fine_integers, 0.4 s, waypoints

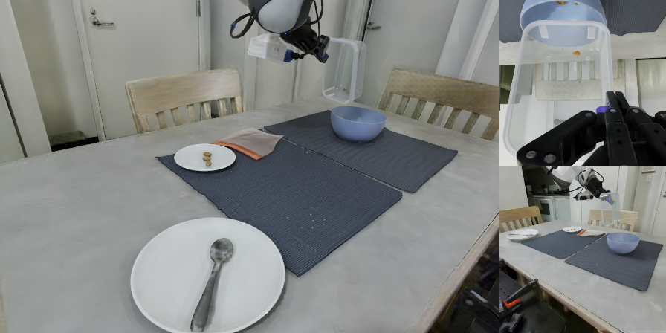R 680 -157 222, -9 -83 -55, 99 -12 2, 4. Camera 194 504 324, 66 -59 -47, -65 -76 5
68011,-15699,22237,17382,15241,-9247,407

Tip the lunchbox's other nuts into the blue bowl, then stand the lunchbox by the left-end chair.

67091,-7881,22167,18606,17449,-7135,0
